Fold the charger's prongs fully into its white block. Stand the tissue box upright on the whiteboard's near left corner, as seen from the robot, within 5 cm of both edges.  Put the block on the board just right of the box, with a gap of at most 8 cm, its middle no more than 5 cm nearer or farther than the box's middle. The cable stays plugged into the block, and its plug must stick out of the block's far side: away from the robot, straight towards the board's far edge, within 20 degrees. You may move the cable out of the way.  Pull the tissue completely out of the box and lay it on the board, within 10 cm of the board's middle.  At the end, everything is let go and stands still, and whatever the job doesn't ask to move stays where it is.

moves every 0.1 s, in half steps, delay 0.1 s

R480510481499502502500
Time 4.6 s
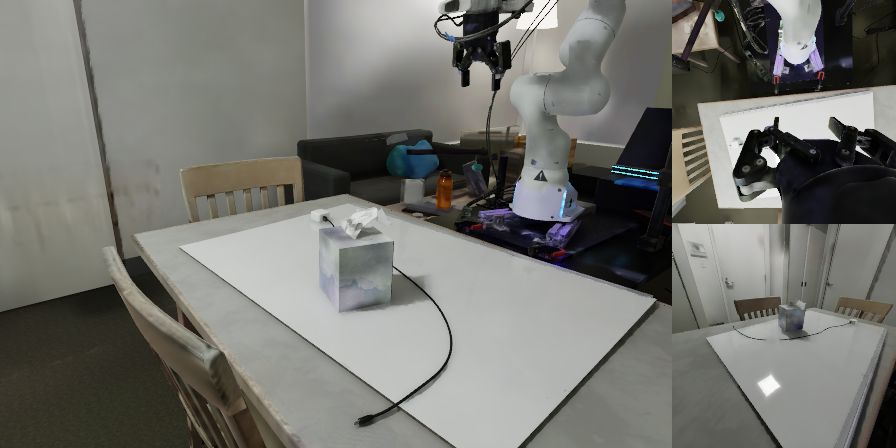C519 R588515516516597519551508415087e678442568

R458522461497504503500
R423540429493506506500
R400552402493510506500
R384560382491512505500
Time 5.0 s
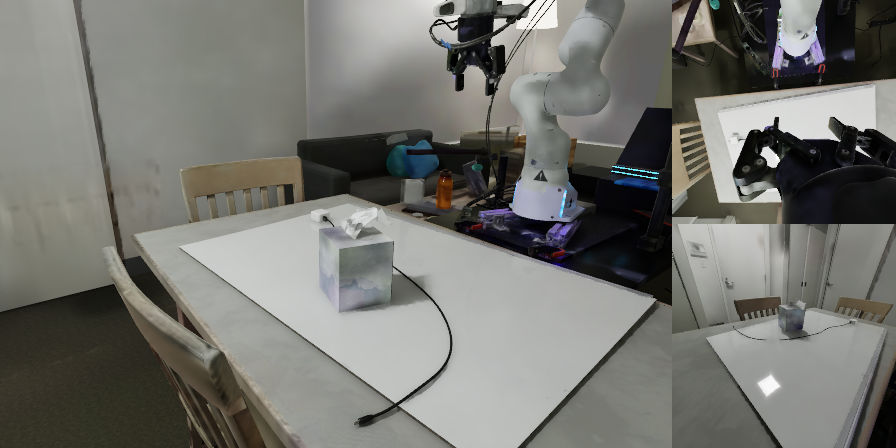C519 R582518512513598517551508414087e673440565

R376562372491512505500
R371562368491514505500
R369562367491514505500
R369560367490514504500
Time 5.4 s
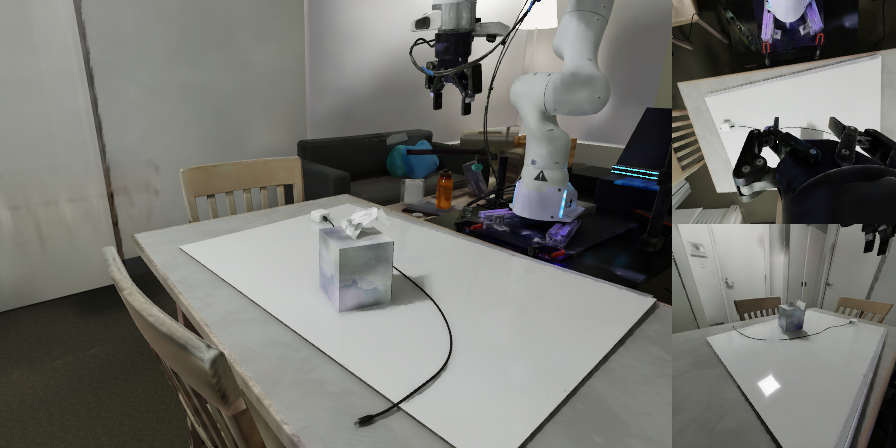C519 R565528496509599512547506412087e657435554

R369560367489514506500
R367560367489514506500
R367560367489514506500
R369558367489514506500
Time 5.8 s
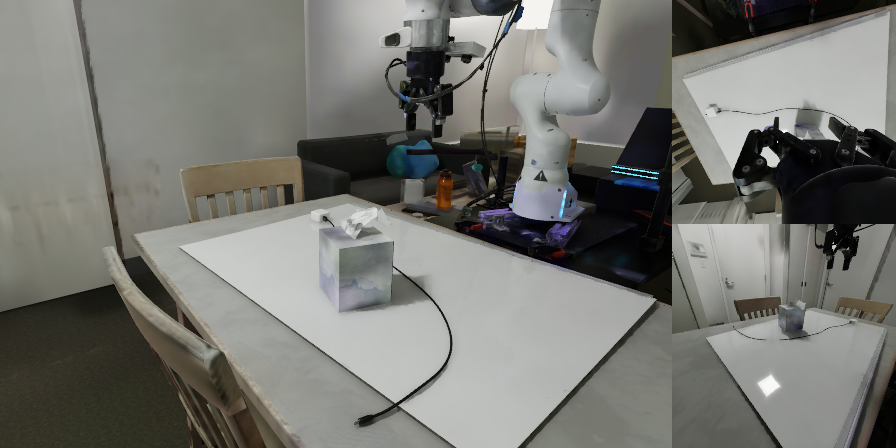C519 R547538479505600507543504410087e638436541

R370558370489514506500
R377556375490512502500
R381552381493510501500
R395544393494506500500
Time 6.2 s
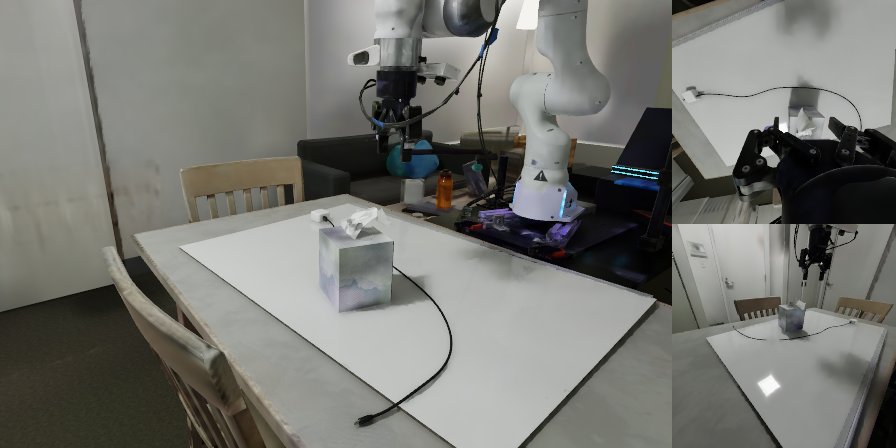C519 R528548461502600503538502408087e619444528

R406538404496506500500
R435522432
R460508455
R480494476
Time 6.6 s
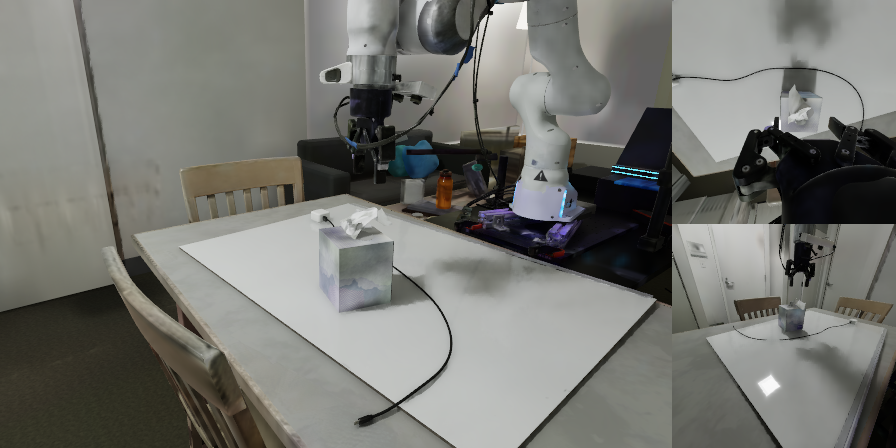C519 R517555450501600501537501407087e609452521

R492486488
R499484493
R500486494
R502492494
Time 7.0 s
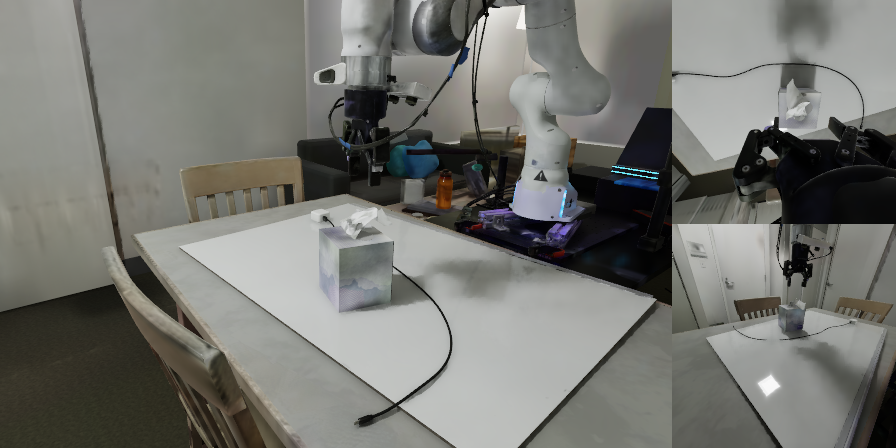C519 R516554449501600501537501407087e607453520

R502498496
hold
hold
hold
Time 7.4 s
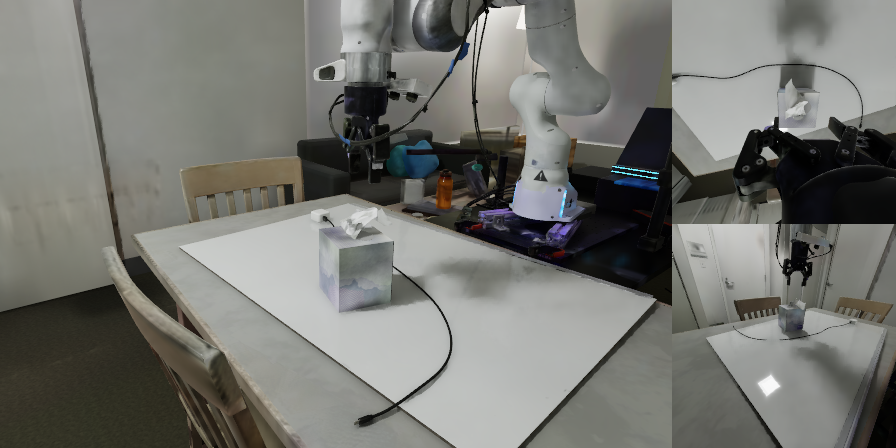C519 R516553449501600501536501407087e607454519

hold
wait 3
R500516500
R500534500
R498566499
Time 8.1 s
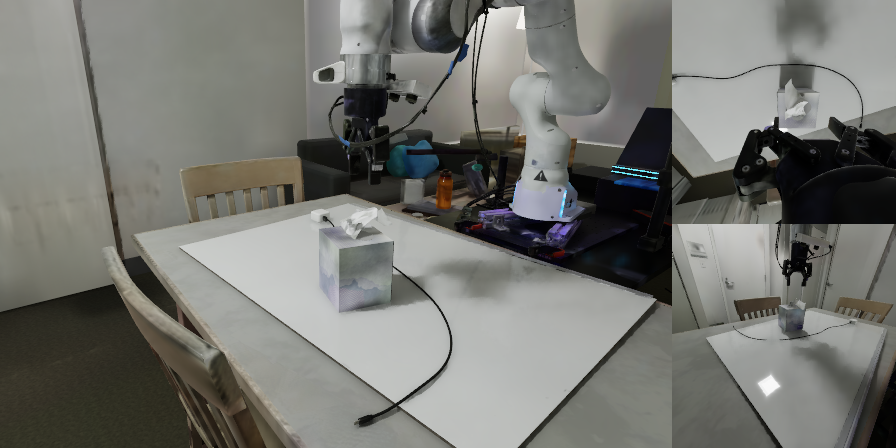C519 R517554449502600501536500407087e606455519

R498590499
R496600498
R498598499
R498572499
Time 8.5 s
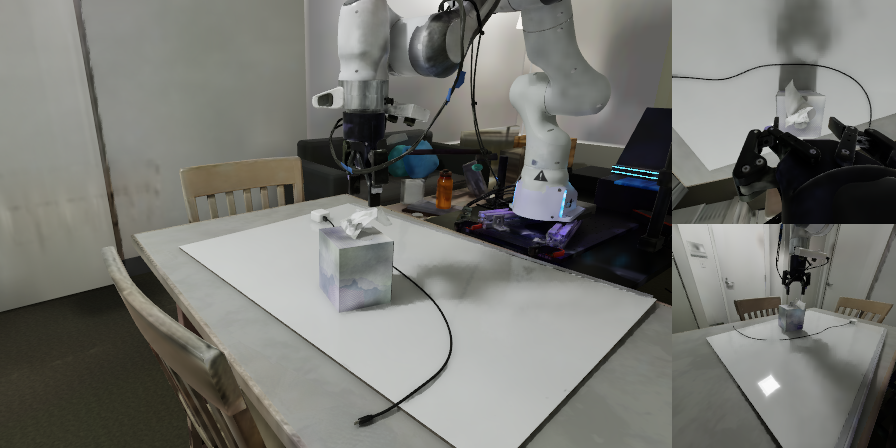C519 R517567449504600502536500407087e603458517

R497548501
R497522501
R499506502
hold
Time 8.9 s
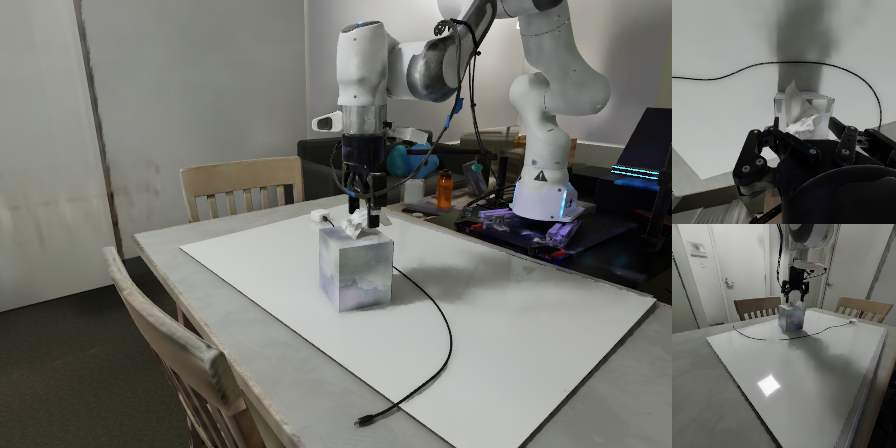C519 R516573448504600502536500407087e601460515

hold
R499500502498500506460
R499500502498500506460
R502500505498500504460
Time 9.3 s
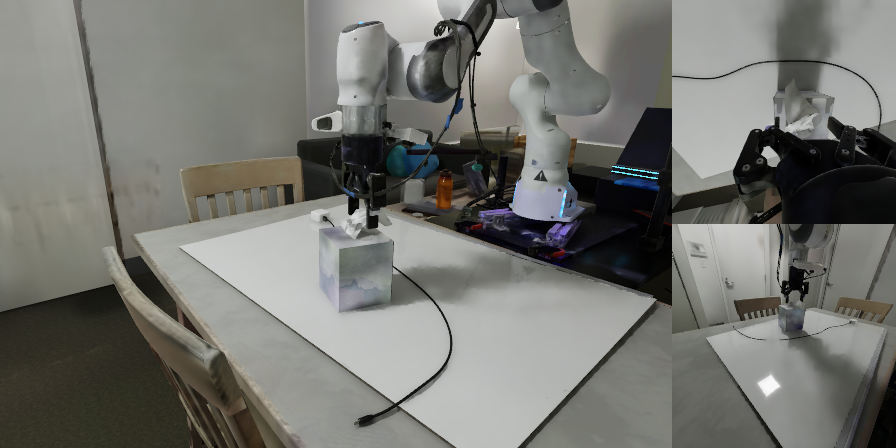C519 R516574448503600501535500406080e601460515

R504498506499500502460
R506494507499500502460
R504492506500500500460
R502494505502500501460
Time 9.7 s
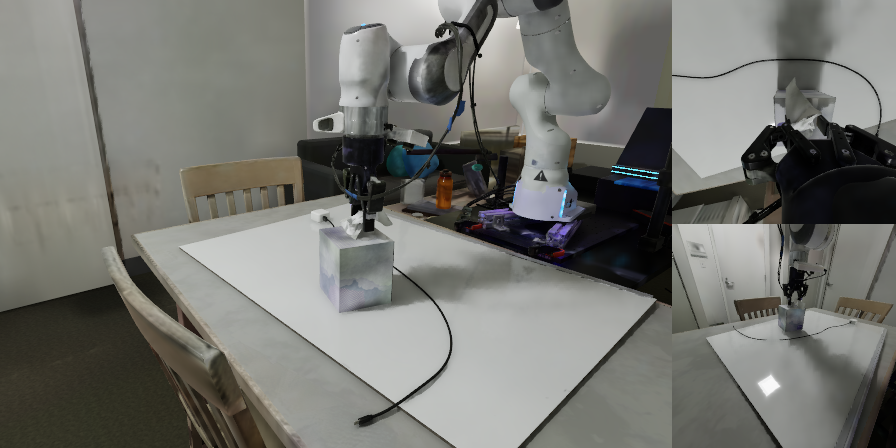C519 R516574448502600500535500406052e602460516

R500496504502500501460
R500500504502500501460
hold
R499504502
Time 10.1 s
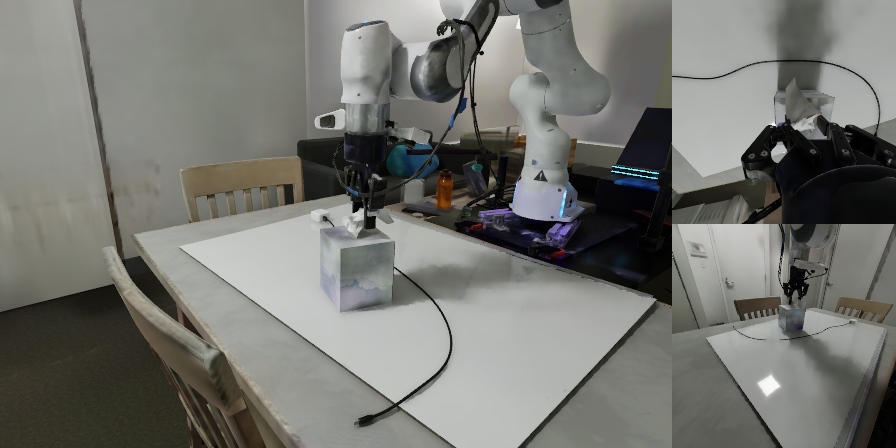C519 R517573448502600500535500406052e602459516

R497504501
R497504501
R497504501
R497504501
R497502501
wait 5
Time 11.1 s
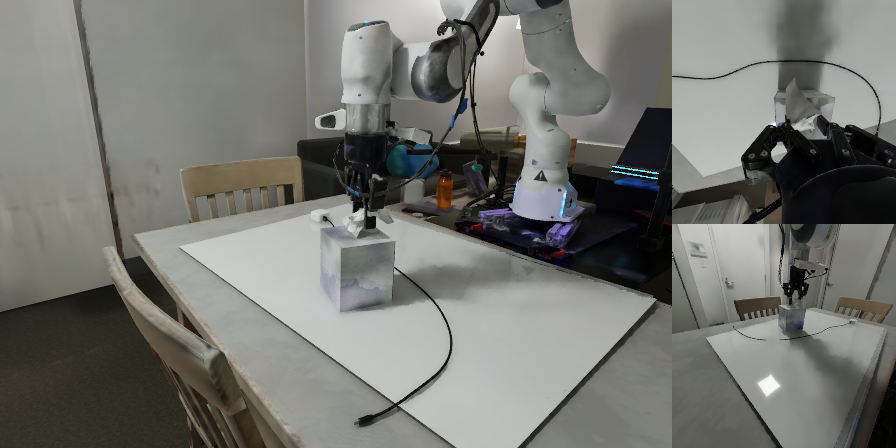C519 R517573449501600501535501406052e602459516

hold
hold
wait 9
R497478497
R497458497
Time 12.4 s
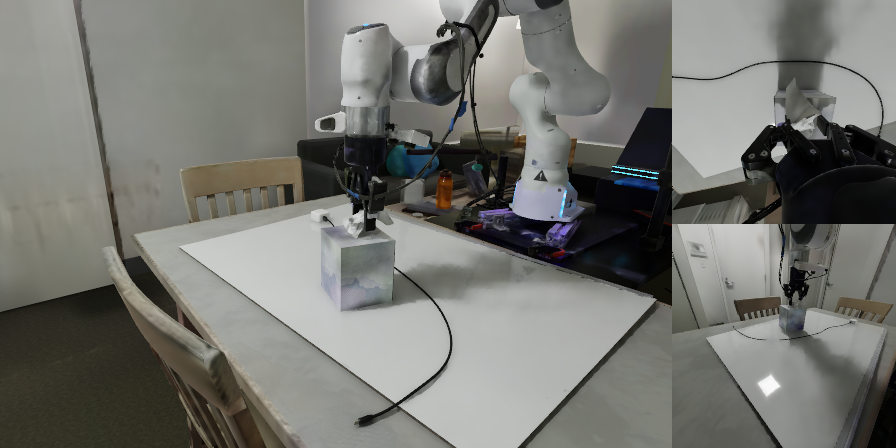C519 R517574449502600501535501406052e602459516

R500436504498496499490
R505420515498492499490
R510430548499476497490
R514446580499460497490
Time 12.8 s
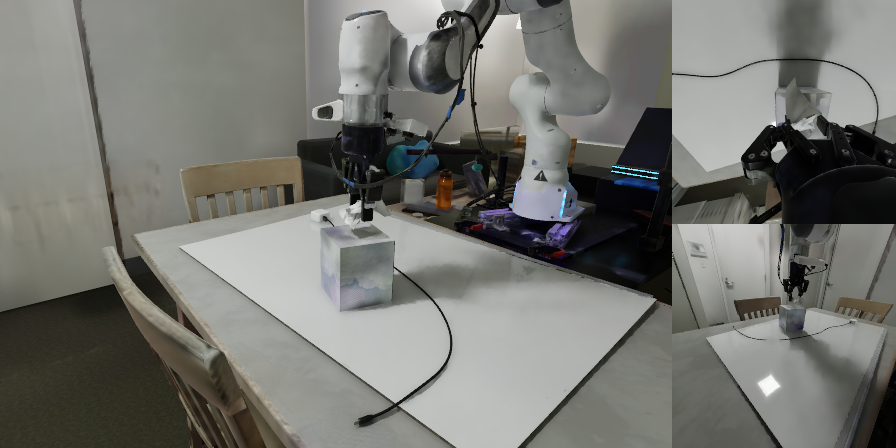C519 R515566449501600501538501407052e603457518

R519474616499444497490
R526496641499434497490
R531514643499432497490
R535524634496432500490
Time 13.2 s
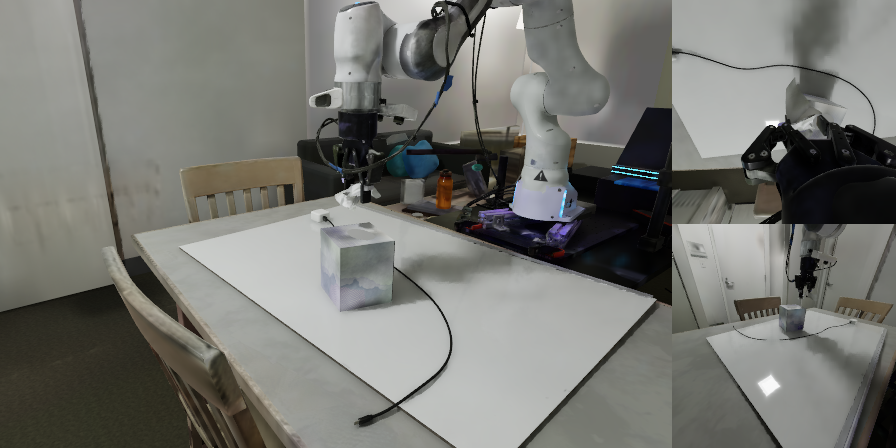C519 R514565468502600503561501421052e606453524

R535554597496446500490
R534578564495458502490
R529608529495474502490
R523628507495482502490
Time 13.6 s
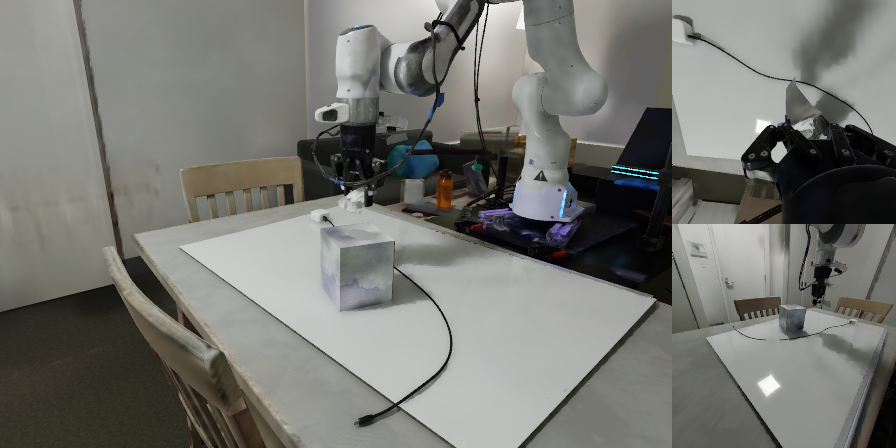C519 R516574481503600503576500434052e606451528

R514636497495488502490
R507634494495492502490
R500612494495494502490
R499588493497494503490
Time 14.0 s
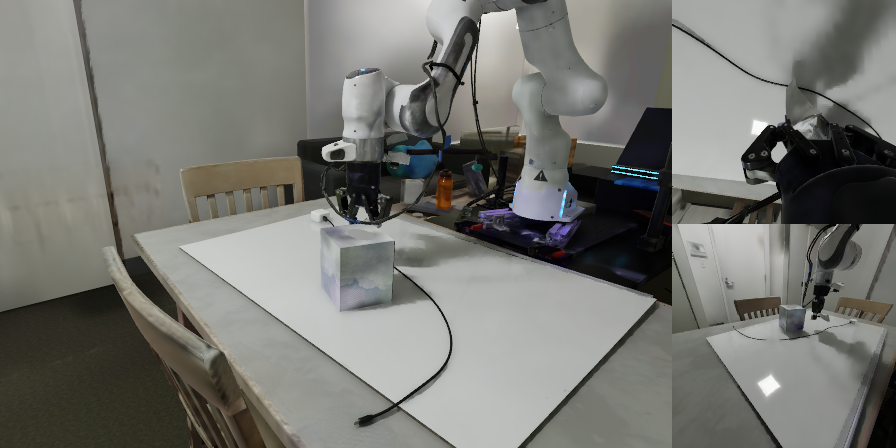C519 R519594482503600503578500437052e600456526

R494556493497494503490
R492532492497496503490
R490514492497496503490
R490508492496496505490
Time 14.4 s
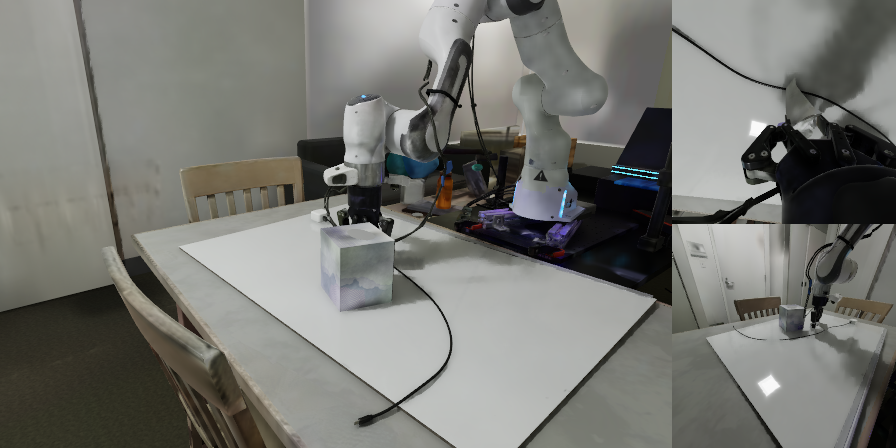C519 R520605482503600503579500438052e595462524

R490502492496496505490
R492500492497498503490
R494498493
R494498493
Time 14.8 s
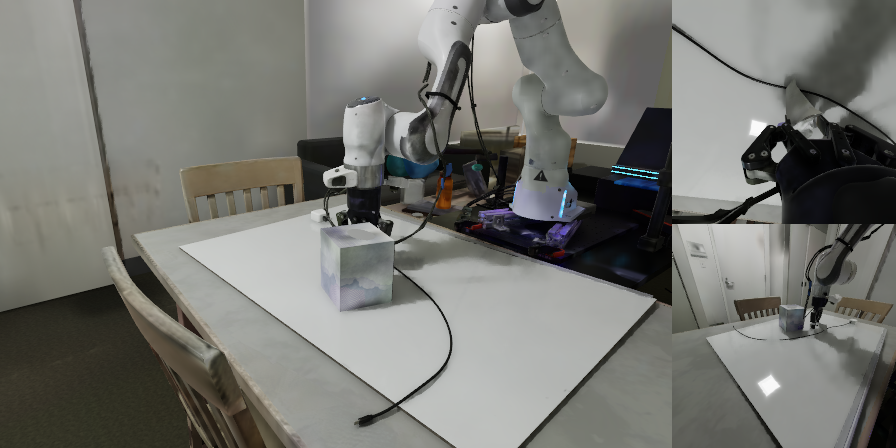C519 R519605482502600503579500438052e594462523

R496498494497498503535
R496498494497498503535
R496500494497498503535
R499500497497498501528
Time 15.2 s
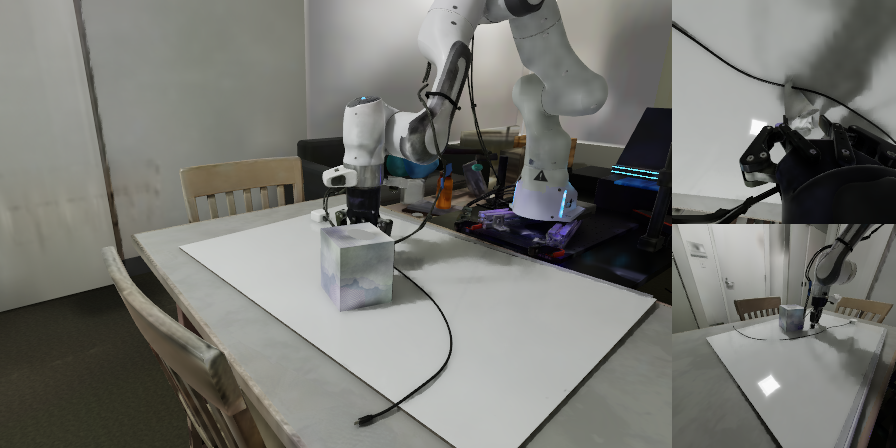C519 R518605481501600503579501438068e594462523

R501500498498498499519
R503500499498498499511
hold
hold
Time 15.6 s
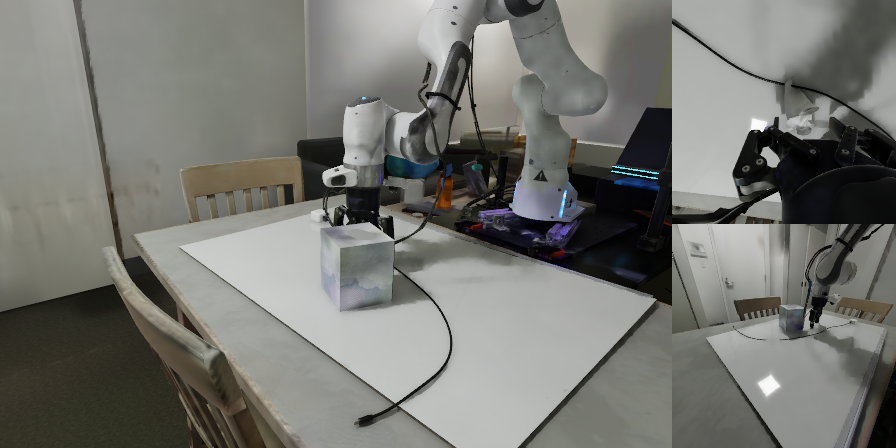C519 R518605481501600502579501439087e594462523

hold
hold
hold
hold
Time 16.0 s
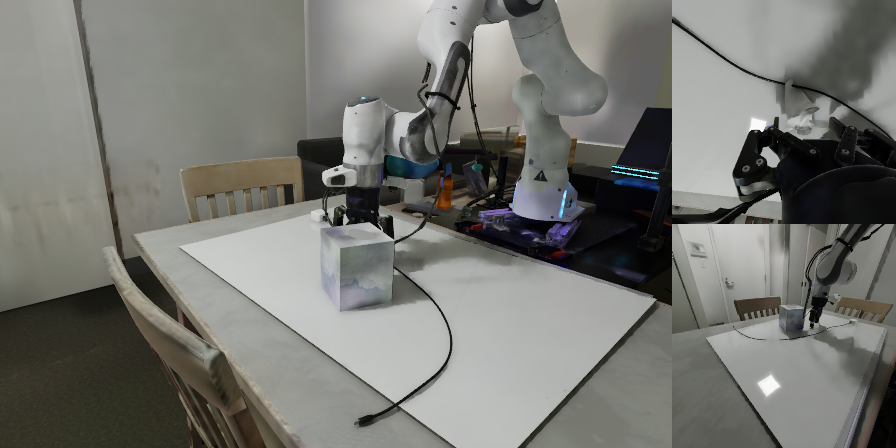C519 R518605481501600502579500439087e594462524

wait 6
R500474500
R500450500
R502410501
R506374502
R506352496502506496500
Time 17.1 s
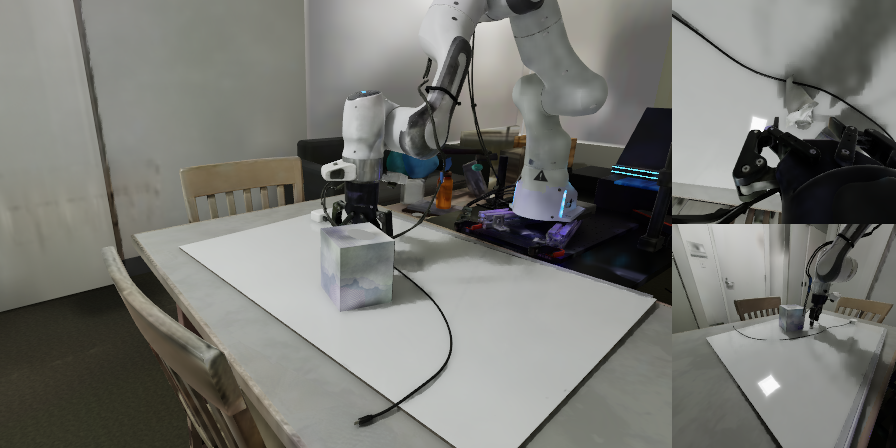C519 R516598480499600501579501439087e597459525

R506342492502510496500
R493358469500530496500
R478378450500550496500
R466418432502578494500
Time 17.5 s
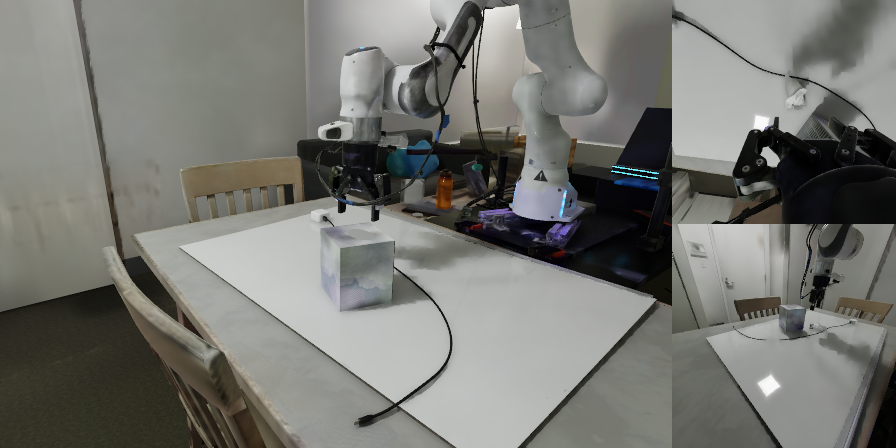C519 R514576477499600500573501432087e604453527

R459452422502596494500
R452484422502608494500
R446504421502616494500
R441512423503620493500
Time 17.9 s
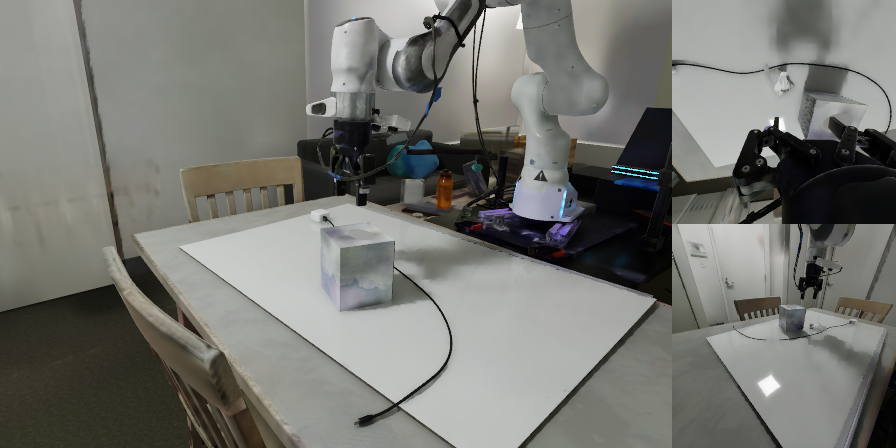C519 R510569467500600499538499408087e604454524

R438514424505622493500
R441510428504610495500
R446506432504600495500
R464504452504568495500
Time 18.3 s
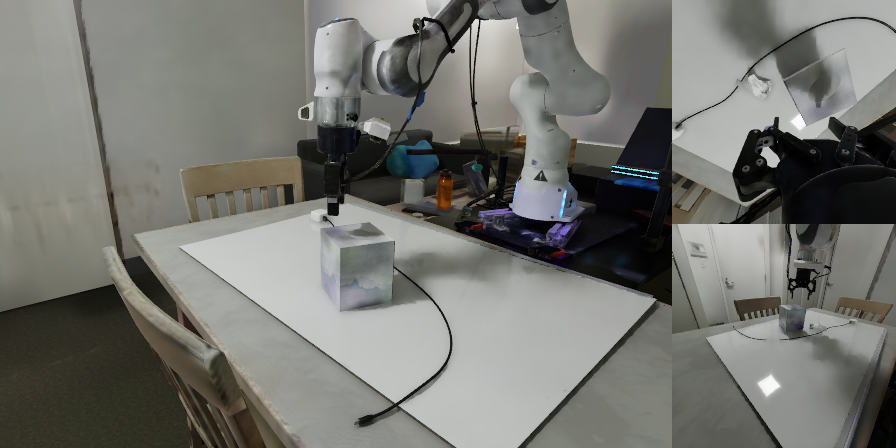C519 R503571457500600498482498402087e599462517

R477500473506540496500
R488498488506522496500
R493496495506514496500
R498494495503510497500
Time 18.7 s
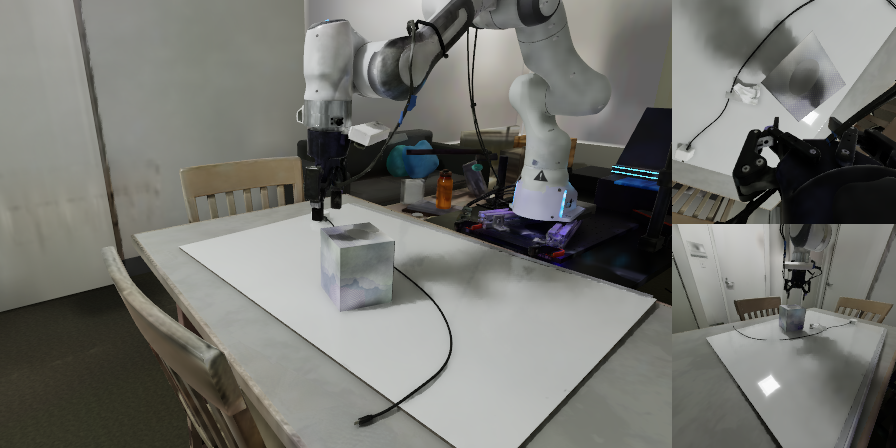C519 R499572452500600498462498407087e596467513

R500496496503508497500
R502498494503506497500
R502500496
hold
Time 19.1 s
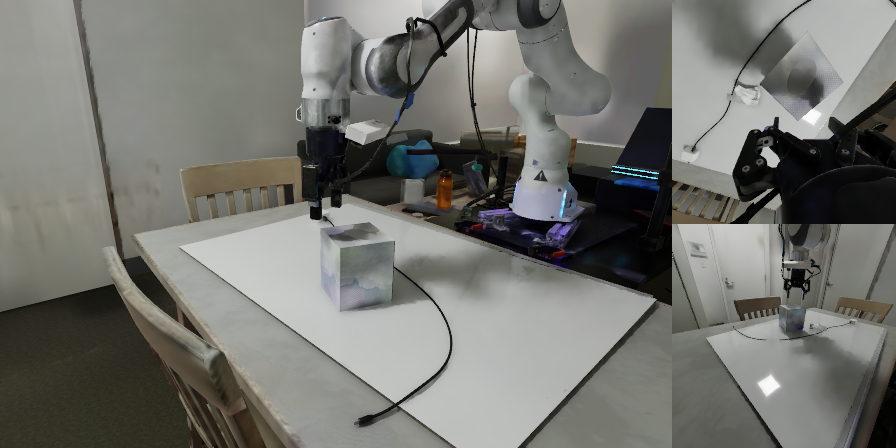C519 R499571452502600499459500409087e596468512

hold
hold
hold
hold
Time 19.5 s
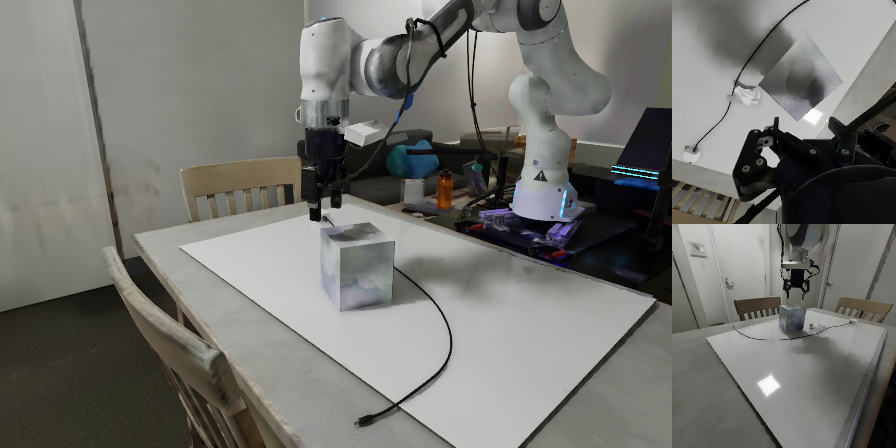C519 R498571452502600500459500409087e596469511

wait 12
R500516500
R500536500
R500564500
R497588497
R500588494
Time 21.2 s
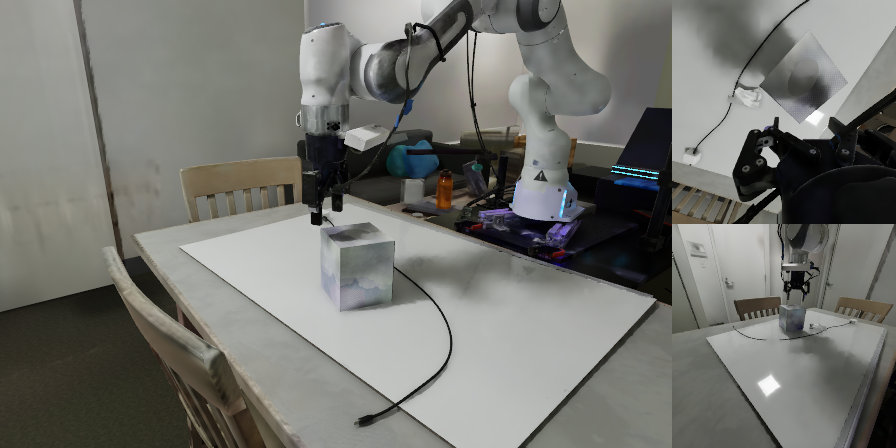C519 R499576452503600500458502409087e595470510

R506578490
R520550484
R531526483
R558510481498496504500
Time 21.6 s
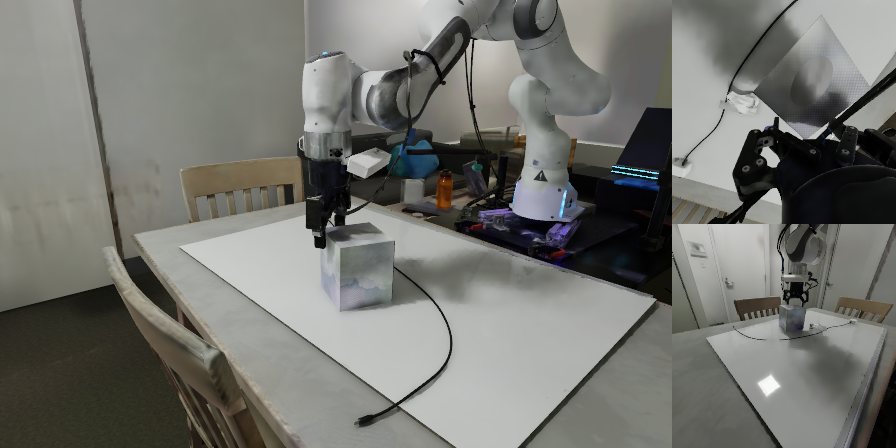C519 R501586451504600500459502409087e595472509

R581502482498496504500
R610496485498494504500
R632492490498494504500
R643490495498494504500
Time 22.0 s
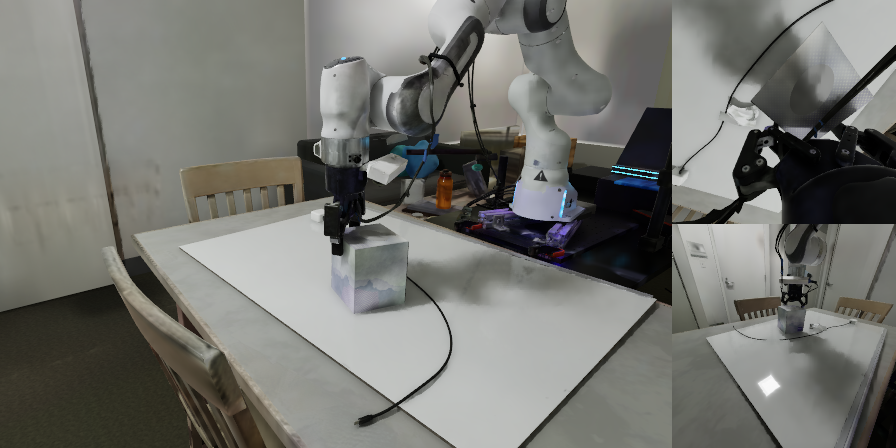C519 R511587448504600500462501408087e598469508

R649490501500494504500
R647490505500492504500
R647490507500492504500
R644490508500492504500
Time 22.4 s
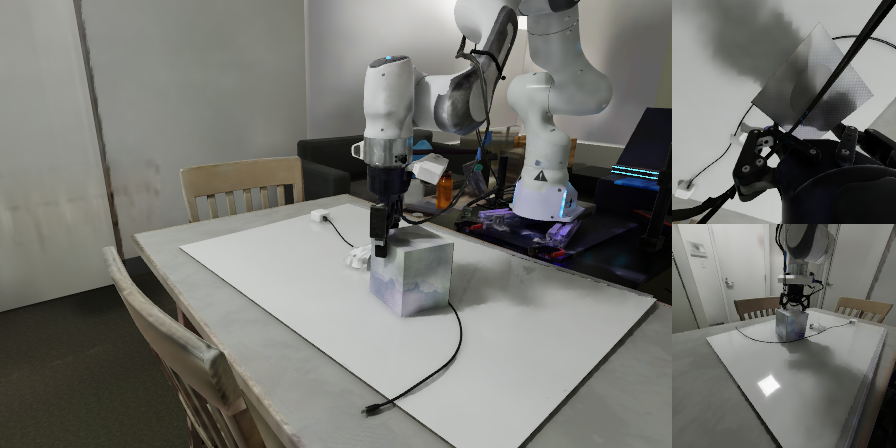C519 R531587445504600499466501406087e607459510

R641492509501492507500
R638492508501490507500
R638492506501490507500
R637490505501490507500
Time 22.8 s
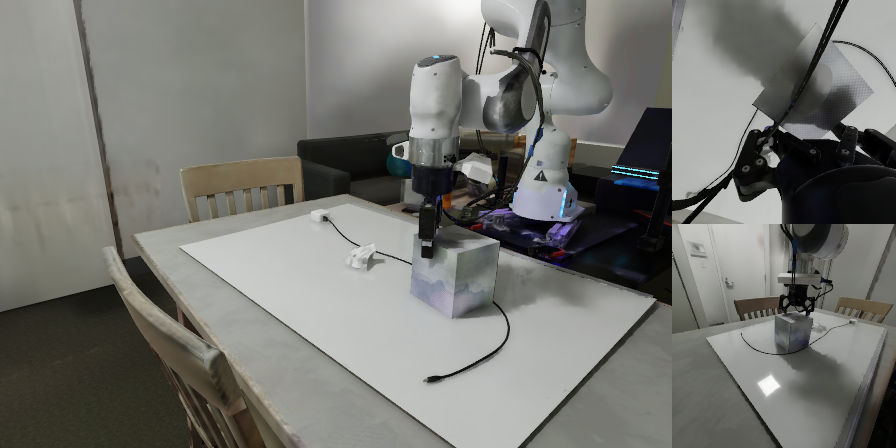C519 R551587444505600500470501405087e616452512

R635490504501490509500
R634490502499490508500
R632490501499490508500
R630492500499492508500
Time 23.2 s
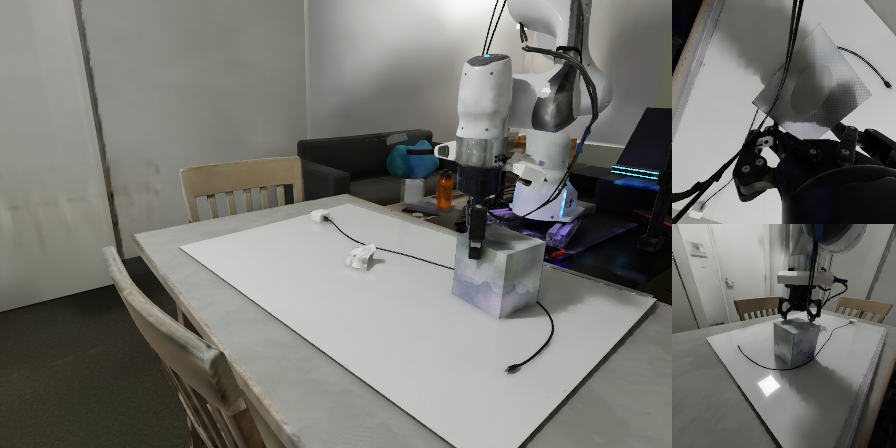C519 R574586442505600500475501403087e626446516

R628492499499492508500
R628492499499490508500
R627492497498490506500
R623492497498490506500
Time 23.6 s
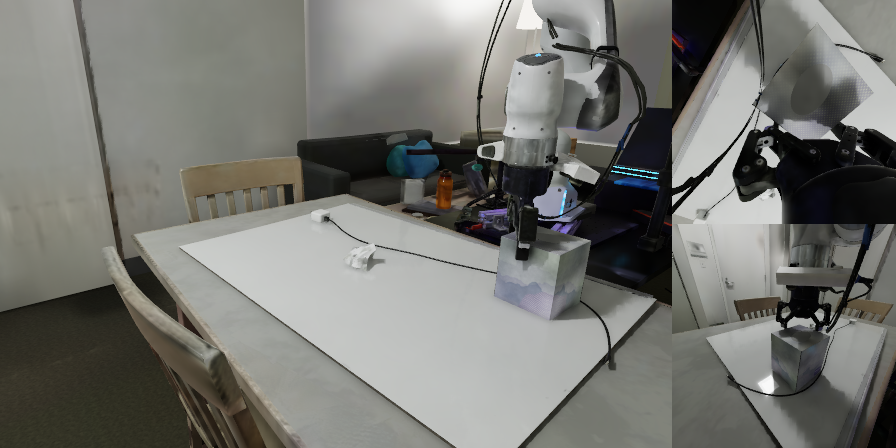C519 R592586441505600501479502402087e632443518

R618492497497492507500
R601492497497494507500
R586492497497494507500
R563494500497494507500
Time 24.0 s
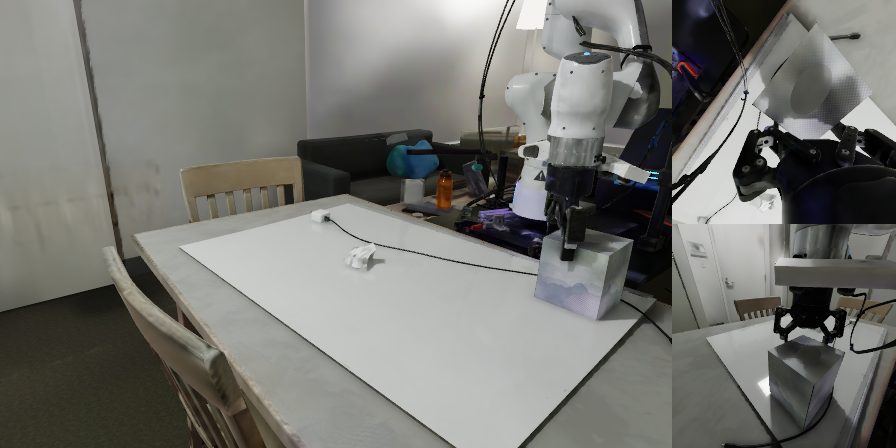C519 R610586439505600501483502401087e637441520

R546494500497496507500
R523496501497498507500
R511496500495498507500
R502496501495498507500
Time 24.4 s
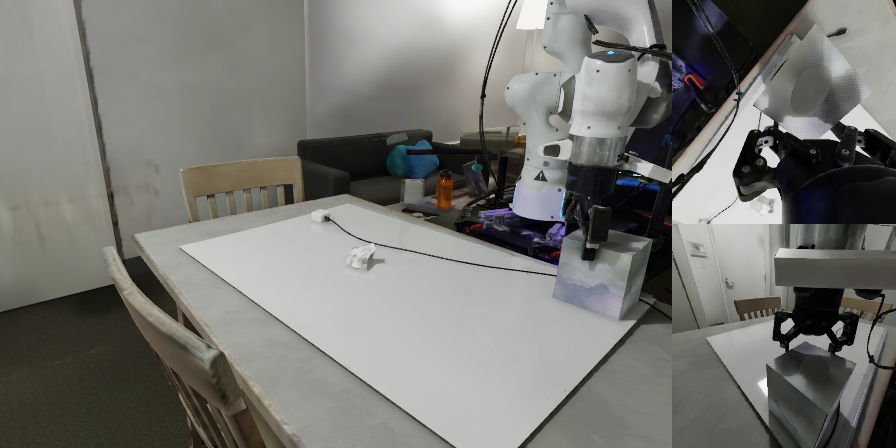C519 R617586439504600502485502401087e640441521

R500496500496498505500
R500496500498498506500
R500496500498498506500
hold
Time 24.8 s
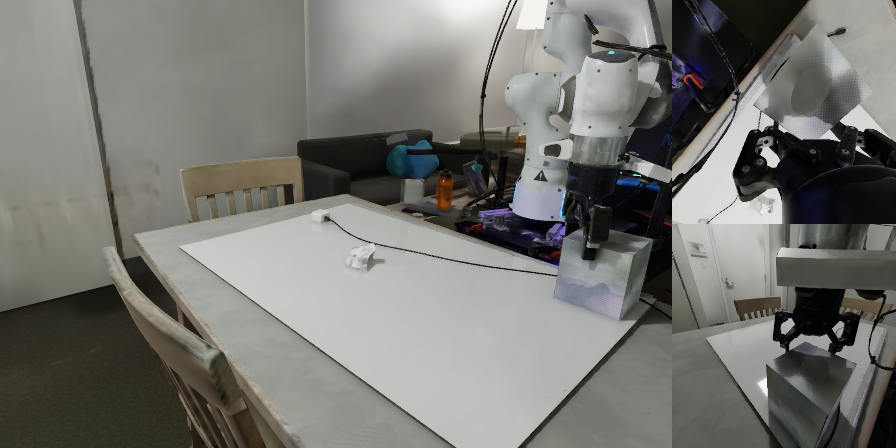C519 R617586439504600501485502401087e640441521

hold
hold
hold
hold
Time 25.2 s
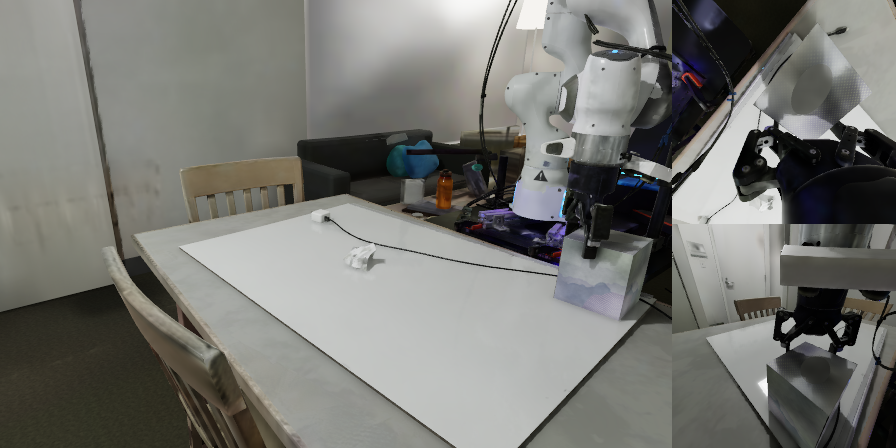C519 R617585439502600500486500401087e640440522

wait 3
R478496502
R457490504
R421486523500504500500
R388482540500504500500
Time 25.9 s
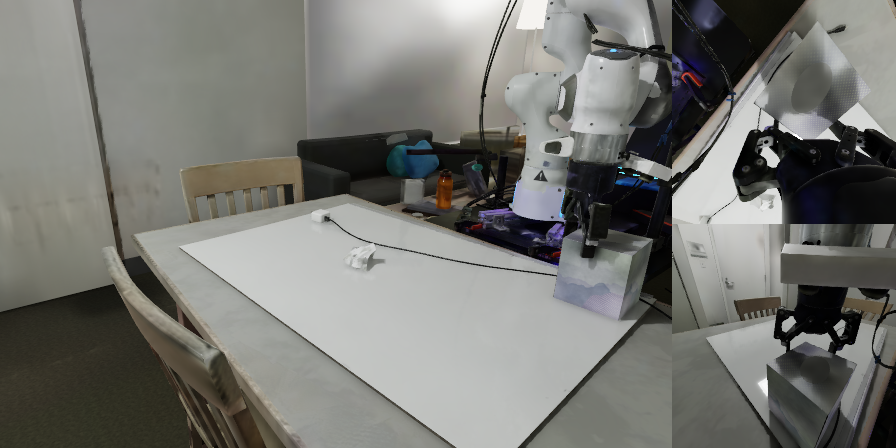C519 R615585440501600500485500401087e640440523

R366486576502508501500
R359492608504512502500
R364500634506516502500
R370502645505516504500
